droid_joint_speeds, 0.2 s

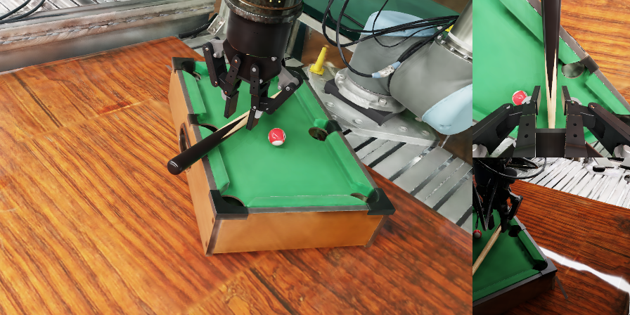R joints -16 -98 113 -97 -93 -27, 381 -17 97, -14 -3 -99, 21 -98 0, 33. Camera 827 298 441, -66 -45 -61, -68 70 21

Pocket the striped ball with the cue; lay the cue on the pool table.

[0.00, 0.01, 0.01, -0.02, 0.00, 0.00, 0.62]
